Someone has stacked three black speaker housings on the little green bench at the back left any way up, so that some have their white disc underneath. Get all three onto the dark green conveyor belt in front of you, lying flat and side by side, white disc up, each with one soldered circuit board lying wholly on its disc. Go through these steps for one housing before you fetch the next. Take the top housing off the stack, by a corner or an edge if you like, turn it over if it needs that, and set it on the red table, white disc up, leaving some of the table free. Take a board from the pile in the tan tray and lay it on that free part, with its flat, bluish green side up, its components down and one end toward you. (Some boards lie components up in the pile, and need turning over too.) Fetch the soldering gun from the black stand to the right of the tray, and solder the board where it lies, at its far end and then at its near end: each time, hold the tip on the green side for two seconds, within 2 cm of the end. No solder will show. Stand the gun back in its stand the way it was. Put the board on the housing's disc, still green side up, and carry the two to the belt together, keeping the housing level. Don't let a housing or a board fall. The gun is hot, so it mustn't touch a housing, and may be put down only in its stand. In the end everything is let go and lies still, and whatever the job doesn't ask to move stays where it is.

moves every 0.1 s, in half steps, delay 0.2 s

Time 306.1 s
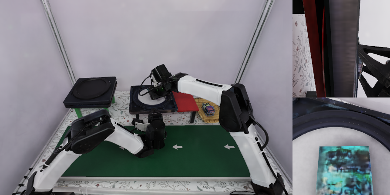C538 R508628421473571566592499538049 L506634390498499600502400499041

R506504495
R507504498
R507504498
R507504498
R507502498
R507502498
R506502500
R506502500
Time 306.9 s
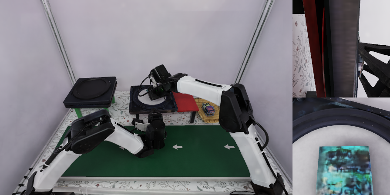C538 R506628420472571565592500540049 L506634390498499600502400499041

R506502502
R506502502
R506502502501502498530 L500500500500500500460
R506502502501502498530 L500500500500500500460
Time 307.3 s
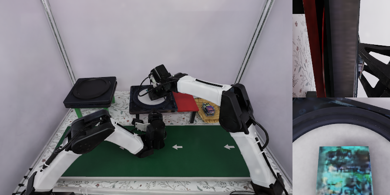C538 R507628419472571564592500540049 L506634390498499600502400499041

R503498505502502501522 L500500500500500500475
R494482515509502505500 L500500500500500500480
R494482515509502505500 L500500500502500501480
R494482515509502505500 L500500500502500501480
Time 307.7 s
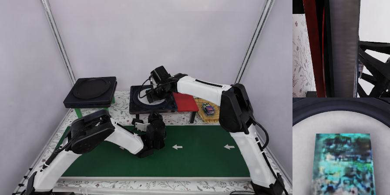C538 R508631418474575561591499541078 L506634390498499600502400499020

R498464508511502505500
R500444500512502508500
R505420491514502508500
R510400482516502509500
R513386479519502508500 L498488499504500495490
R516388475517502507500 L498474499507500490490
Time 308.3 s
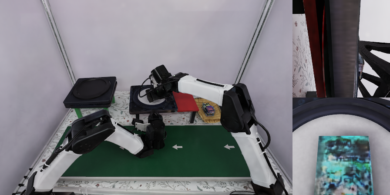C538 R508627417472573563591500541078 L506634390498499600502400499020

R522402475515504505500 L496462499511500484490
R528416475512504502500 L494450498515500479490
R534422477512504502500 L494436498515500479490
R539422480512502502500 L496426499512500481490
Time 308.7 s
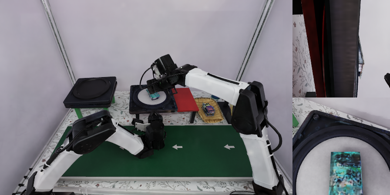C538 R509608413468564570591501541078 L506633390498497600503400497020

R543422483512502502500 L498418499509500484490
R548420487513502500500 L500408500506502485490
R549422490513502500500 L500392500506502485490
R553422491513502498500 L502374501506502485490
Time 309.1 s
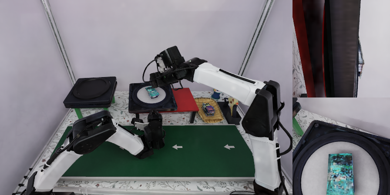C538 R512597410466560573591502541078 L506632390497495600502400495020

R556420496515502500500 L502360501507502483490
R556418496515502500500 L502356501508502481490
R544430499513502500500 L502374501508502479490
R534446500511500499500 L502392501508502479490
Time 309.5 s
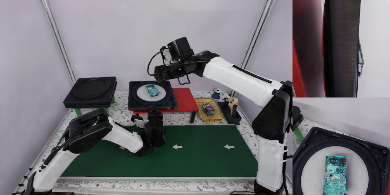C538 R517587408465555576591502541078 L506627390497496600506400496020

R523458501509500498500 L502408501508502479490
R520462502508500500500 L502416501508502479490
R522460502508500500500 L500414500508502479490
R522456502510500501500 L500412500509502478490
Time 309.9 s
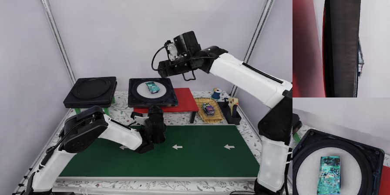C538 R520582407466553578592501540078 L506623390497496600506400496020

R520458502508500500500 L500416500509502478490
R516462503508500502500 L500426500508502479490
R514466502508500502500 L500452500505502485490
R513470504506500502500 L499486502502502492490
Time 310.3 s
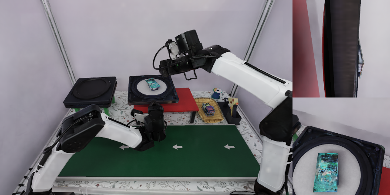C538 R522580406466552578592500540078 L506614390497494600500400494020

R513470504506500502500 L501514502
R513472504506500502500 L503526503
R511474503506500502500 L503526503
R506482502 L503526503
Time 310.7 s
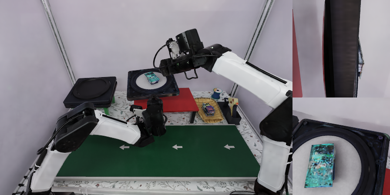C538 R522579407466552578592500540078 L506609390496492600495400492020

R500488500 L503524503
R498496499 L503524503498502506490
L503524503498502506490
R498506499 L503524503498502506490
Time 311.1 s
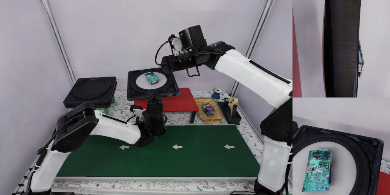C538 R524576407466549580592500539078 L506609390496492600494401492020

R500506500 L501520502
R500506500 L499514502
R500506500
R500506500 L498496499
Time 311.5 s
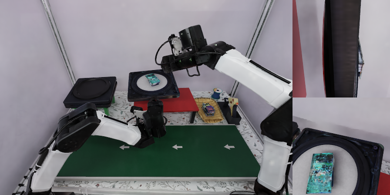C538 R524575407466549580592500539078 L506612390498493600497400493020

R500506500 L498494499
R500506500 L498494499
R500506500 L498494499
R500506500 L498494499
R500506500 L498494499
R500506500 L498496499
R500506500 L498496499
R500504500 L498496499
L498496499
L498496499
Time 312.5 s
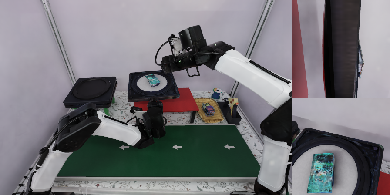C538 R524576407466550580592500539078 L506613390498493600497400493020

hold
R518500501500502500500 L519492499502512499490
R539498501500506500500 L538488499503524497490
R566496503500510500500 L563484498505540497490
R580488505502512501500 L582480497507552496490
R584484504504512501500 L594478493507560498490
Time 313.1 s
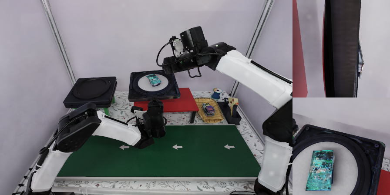C538 R528578407468552579593500538078 L509612390504492600495400492020

R580484505504512501500 L597476489507564498490
R575490506502512501500 L597476481507564498490
R575492508502512501500 L595472474507564496490
R575496508501510498500 L593468467508564494490
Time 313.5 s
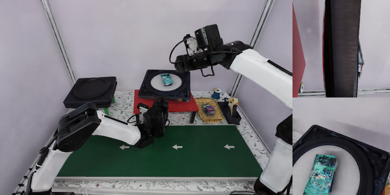C538 R541576407474551582595500530078 L519612390527491596494401492020

R577496506501510498500 L591464462509562492490
R575496506501510498500 L586462457509562492490
R576498504499510498500 L581460453509562492490
R576500504498510499500 L576458450507560490490
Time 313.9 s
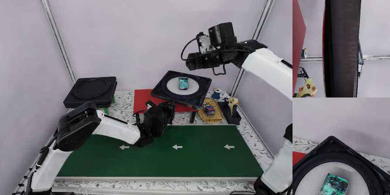C538 R554574408480551584597500523078 L531614386554492584496400493020

R576502504498510499500 L572456446507560490490
R576506504496510499500 L568454441508560488490
R576506504497508497500 L564450438508560486490
R576504504497508497500 L559446434509560484490
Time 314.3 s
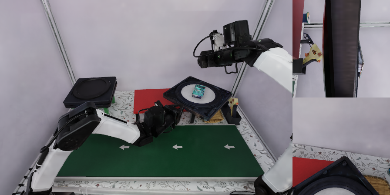C538 R568573409487550585599500515078 L540617380576497565499400496020

R576506504497508497500 L555444433507558483490
R572506503496508499500 L548442431507558483490
R570506502496508499500 L542440429508558481490
R561508504494506498500 L534438429508558481490
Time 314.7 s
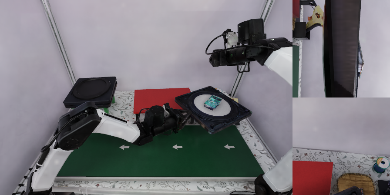C538 R582572410493550586600500508078 L548620370592501540502400499020

R555508504494506498500 L530438428508558479490
R532508503 L525454437508550481490
R511502503 L522472446508542481490
R498500506 L520492468507526483490
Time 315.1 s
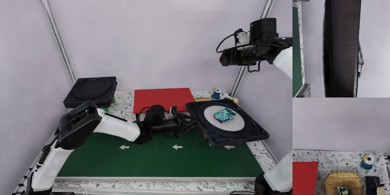C538 R593573410499552585600500501078 L552621360599503512503400502020

R494498507 L516504488507514483490
R496498507 L516504503510504482490
R496498507 L514496510511500478490
R496496507 L513488512513498477490
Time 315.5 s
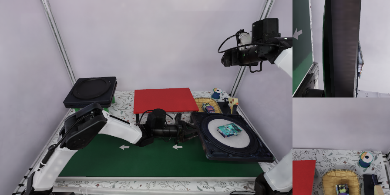C538 R594573409499553585600500501078 L553631354600508497509400505020

R498496508 L513486512514498475490
R498498508 L515486513514498475490
R500504508 L515488513513498477490
R498508506 L517486513515498479490
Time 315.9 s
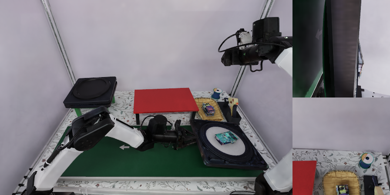C538 R594572409498552585600500502078 L553642354599512496512401507020

R501506504 L519478512514498481490
L519468512514498481490
L519474512513498485490
L519482512512498487490
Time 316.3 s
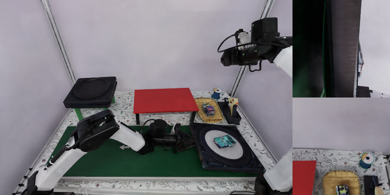C538 R594573410498553585600500502078 L554647354599512496512401506020

L520486510512498489490
L518486510511498491490
L516490509511498493490
L514496508508498494490
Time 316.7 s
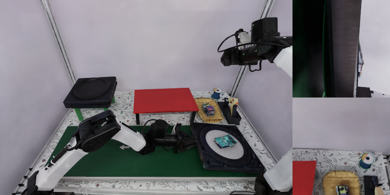C538 R594573410498553585600500502078 L555648355599511496511401505020

L516502509508498494490
L516506509507498496490
L514508508507496498490
L512506508507496498490
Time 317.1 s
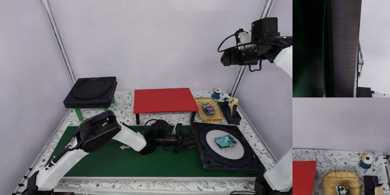C538 R594573410498553585600500502078 L555648355599511496511401504020

L511506505507496498490
L510506507507496498490
L510506507507496498490
L510506507505496497490
L510504507504496499490
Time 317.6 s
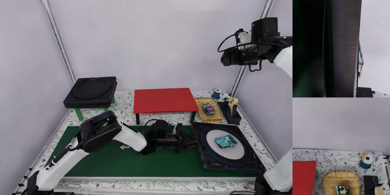C538 R594573410498553585600500502078 L555648355599510495510401503020

L507504504
L503502503
hold
hold
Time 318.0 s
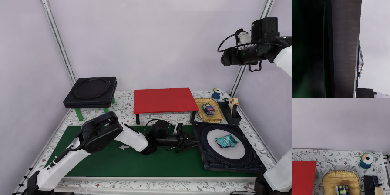C538 R594573410498553585600500502078 L556649355599510496510400501020

L501502502499498504504
L501504502500498506500
L501506502499498510514
L499508502498498512508
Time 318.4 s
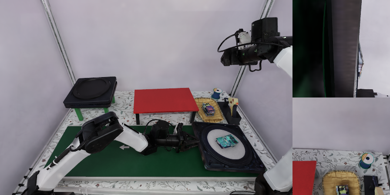C538 R594573410498553585600500502078 L557649355599510496510400500020

L498510499498500514519
L498508493498504514510
L498502491498506514523
L497496489498506514515
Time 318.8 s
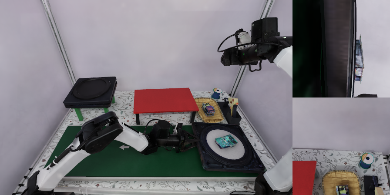C538 R594573410498553585600500502078 L557651357599514499514401500037

L497496489497506516523
L493504488496506520514
L491508487497506518510
L489516486497504518500
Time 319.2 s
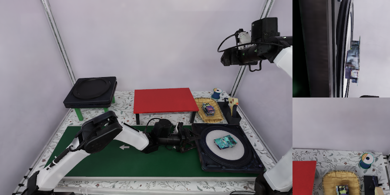C538 R594573410498553585600500502078 L558650357599516499516401499064

L489514486495504515500
L489514486496504513500
L489514486496506513500
L489514486495506511500
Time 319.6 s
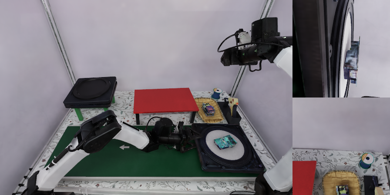C538 R594573410498553585600500502078 L558649357598518499518402499069

L491512489495504509500
L491512489496504507500
L493514489496504505500
L494512492
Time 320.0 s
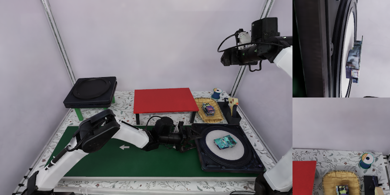C538 R594573410498553585600500502078 L557649357598522499522402499069

L497508495
L499504498
L499504498
L499504498
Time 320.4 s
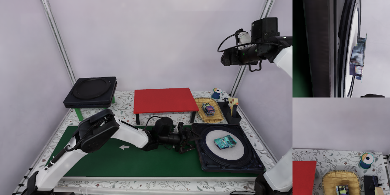C538 R594573410498553585600500502078 L557650356597523498523403500069

L500504500
L500504500
L499504502
L500504500
L500504500
L500504500
hold
R501522498498500501500 L483502501
R501542498494500500500 L465500500
R501572498487500500500 L448494501498496499500
R502594501485500500500 L440486505498494499500
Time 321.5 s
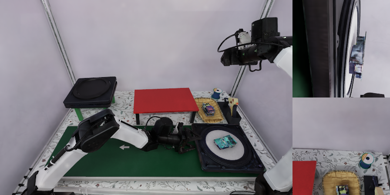C538 R594573410498553585600500502078 L556650355597522497522403499069

R501574502490500499500 L454484513498492499500
R501572502492500500500 L458464521500484494487
R503568505494500500500 L462444522501478490487
R503558505 L468438522502478488491
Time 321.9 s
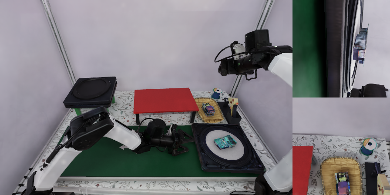C538 R594586409499561579600499502078 L548650353597524497524403501067

R503570503491500502500 L469416526505474483490
R505574506491500502500 L469404528506470479490
R503568505491500502500 L470424524505474483493
R503582503489500501500 L463428525505472483491
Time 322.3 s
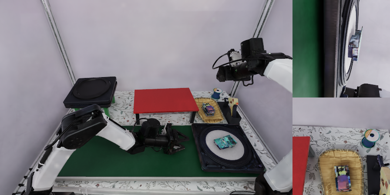C538 R594595409499565576600499502078 L542646353597523504523403503050

R503588505487498500500 L457428527505468485492
R502584507487498500500 L460444523503472489495
R504592507485498500500 L451442531503470489500
R504600507485500500500 L442442539505468489500
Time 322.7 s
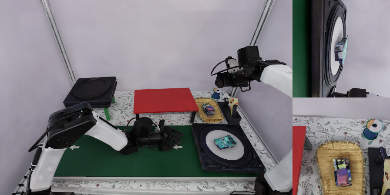C538 R594604408499569572600499502078 L535639355597519515519402504039

R503592505487500500500 L448460535504472493500
R503600505485498500500 L439466538501470496500
R503598509487498500500 L431468548501468496500
R503582509490498499500 L438478546501472498500
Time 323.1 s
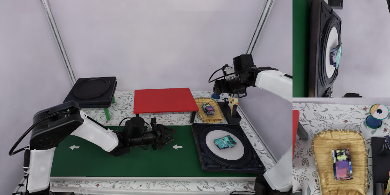C538 R594615408499574568600500502078 L527634355595517525517402504039

R503588509490498499500 L430478552501468498500
R502586509492498500500 L428480554500468500500
R502574507 L437488544499472502500
R502578509494498500500 L429486548499470502500
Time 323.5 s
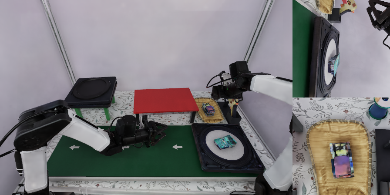C538 R595624409499576564600500502078 L517631359592518535517402506039

R503578511 L424490550499468504500
R502566509 L433502543496472505500
R502572507 L426502547494470507500
R502570509 L422500545494470507500
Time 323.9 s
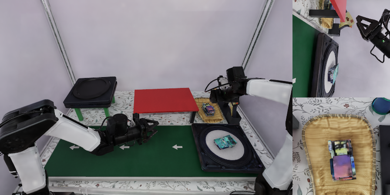C538 R595632411499577563600500502078 L507629363588518544516402507039

R502560507 L432506540494474507500
R501550502 L425504542494470507500
R501538498 L422506544494470507500
R501528496 L433514536493474508500
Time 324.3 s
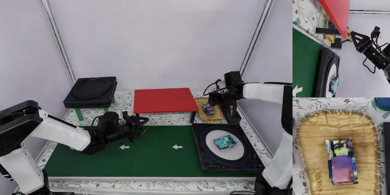C538 R595638412499578563600500502078 L497627367583519553516402510039

R502530494 L423510542493470508500
R502532492 L418508542493470508500
R502530492 L429512535493474508500
R502522494 L421510539493470508500
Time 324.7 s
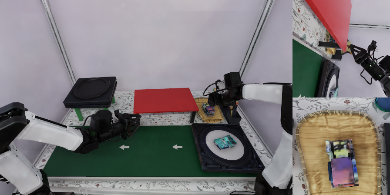C538 R595639413499577564600500502078 L488626370577521560517402513039

R501510498 L420512539491470508500
L429518535491474510500
L420516539491470510500
L418514538489470509500
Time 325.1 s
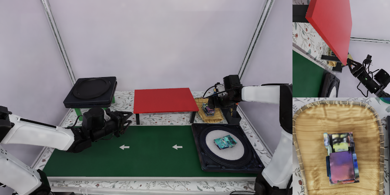C538 R595642412498578562600500503078 L477625374570523568517403516039

L428520531489474509500
L419518532489472509500
L417520534489470509500
L428522531489474509500
